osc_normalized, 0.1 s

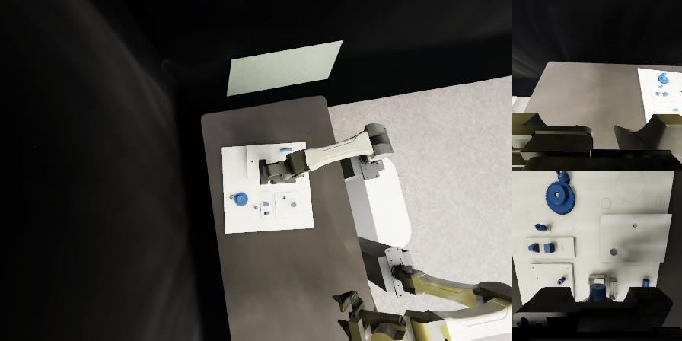R 373 -232 73, 17 0 -99, -14 -99 -2, 29. L 332 244 223, 74 -2 -67, -1 -100 2, 73. Camera 520 -124 1058, -2 -16 -99, -98 20 -1

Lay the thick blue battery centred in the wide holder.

[0.000, 0.002, 0.004, 0.000, 0.000, 0.000, 1.00, 0.000, 0.000, 0.000, 0.000, 0.000, 0.000, -0.97]
